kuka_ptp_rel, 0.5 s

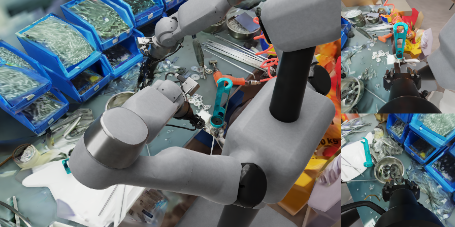R joints -111 -72 56 90 118 -24 -19, 577 -58 109, 25 34 -90, 80 -60 -1, 46. L joints 99 53 -74 -131 -91 21 26, 258 -29 164, -8 -52 -85, -99 15 0, 54. Camera -71 542 1016, 39 -49 -78, -78 -62 0

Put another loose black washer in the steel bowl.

R: PTP_REL {A1 -7.78, A2 -6.83, A3 3.91, A4 -5.12, A5 4.89, A6 2.38, A7 6.15}
R: GRIP(29.6)
L: GRIP(54.1)
